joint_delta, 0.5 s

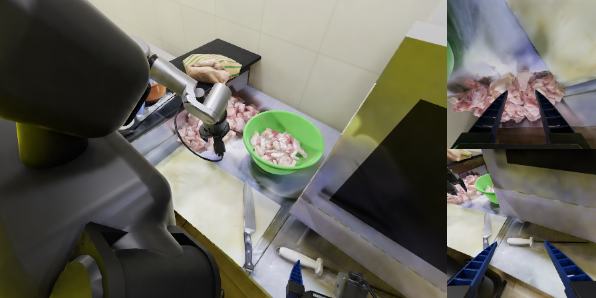R joints 47 -38 -48 -125 74 -58 34, 245 -406 206, 75 33 -58, 41 -91 0, 102. L joints -92 41 -96 -85 -107 -73 -40, 457 155 86, 22 26 -94, -85 52 -6, 59. Camera 31 -287 762, 47 42 -78, 68 -73 1

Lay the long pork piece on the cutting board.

L519482488533488518530499
